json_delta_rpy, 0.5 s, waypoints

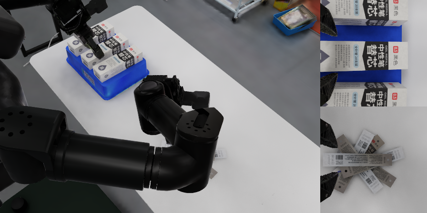R 413 -220 101, 12 -17 -98, -82 -57 0, 47. L 453 260 102, 26 -1 -97, -4 -100 0, 69. Camera -43 -610 1064, 42 43 -80, 72 -69 1

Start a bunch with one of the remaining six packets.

{"right": {"position": {"x": 9.0, "y": -11.7, "z": -63.9}, "rotation": {"roll": 5.0, "pitch": 3.0, "yaw": -0.4}, "grip": 0.51}, "left": {"position": {"x": -8.5, "y": 1.3, "z": 61.1}, "rotation": {"roll": 0.0, "pitch": 0.1, "yaw": 0.0}}}
